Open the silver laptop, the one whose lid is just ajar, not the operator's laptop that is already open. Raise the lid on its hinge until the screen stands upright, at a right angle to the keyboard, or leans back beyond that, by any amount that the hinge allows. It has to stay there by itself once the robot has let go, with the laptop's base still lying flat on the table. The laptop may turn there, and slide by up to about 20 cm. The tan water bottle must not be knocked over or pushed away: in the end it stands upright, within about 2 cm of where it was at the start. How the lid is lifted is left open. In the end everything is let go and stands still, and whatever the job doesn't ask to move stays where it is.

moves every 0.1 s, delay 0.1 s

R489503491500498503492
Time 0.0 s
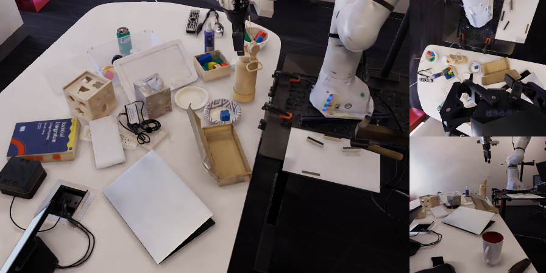C547 R532677507520596519491521403087e634581509

R477506482500495505492
R469511472500493507480
R467515466500492508487
R465517463501492508489
R473512472501495506500
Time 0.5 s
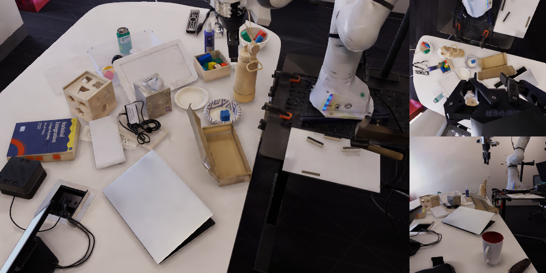C547 R526680501513597519496520402067e632581509

R475514472501495506487
R475516470501494507486
R474519465501493508488
R479517471502494506500
R483520470502494507487
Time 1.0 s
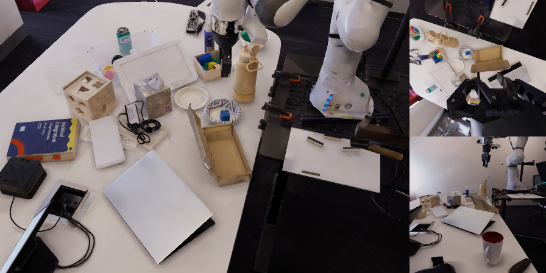C547 R517687488501598520503519402052e625580508

R484523469501494508487
R485527465501493509489
R489524472501495507500
R492526471501494507487
R493528470501494507487
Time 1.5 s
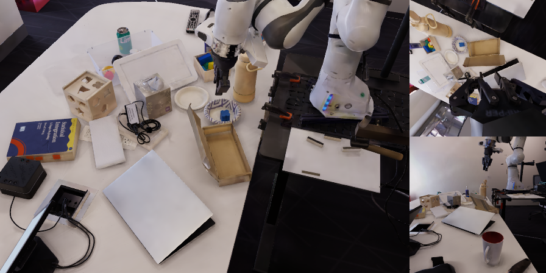C547 R513695476490598520510521403039e619580507

R493531466501493509486
R495526472500495507500
R497528472500494507487
R497530471500494507487
R497533468500493508487
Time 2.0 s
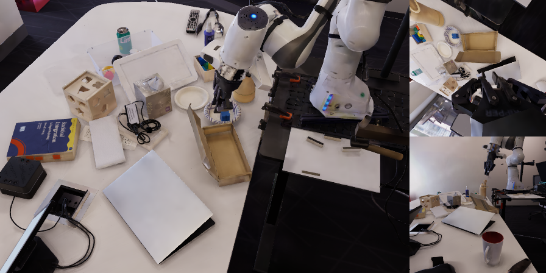C547 R511704465479596520516523404022e611580507

R498529473499495506495
R499531473498495506486
R498532472498494507486
R499535468499493508488
R500530472498495506500
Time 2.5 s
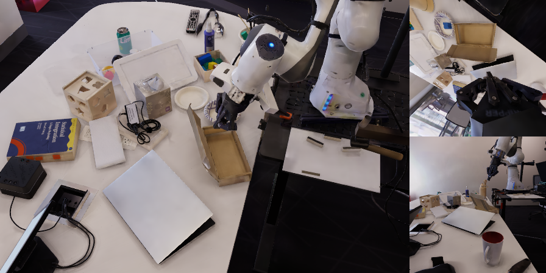C547 R512715456468593518522526406000e600582506

R500531469498495505500
R499532466498494506500
R499535463498493508500
R498530471499495506500
R498533473500495506500
